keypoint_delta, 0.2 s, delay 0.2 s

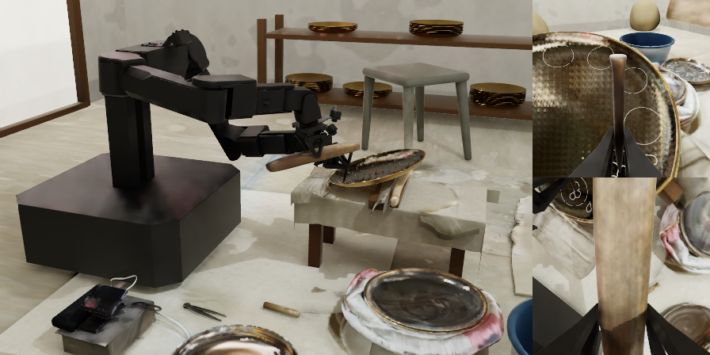R 141 529 1671, 20 97 10, 40 1 -92, 43. L 259 620 1814, 69 23 -69, -71 1 -71, 9. Camera 963, 0 34 94, 100 0 0

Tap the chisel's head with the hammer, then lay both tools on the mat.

R409525444531498451489497528 L496482501508502508495502495
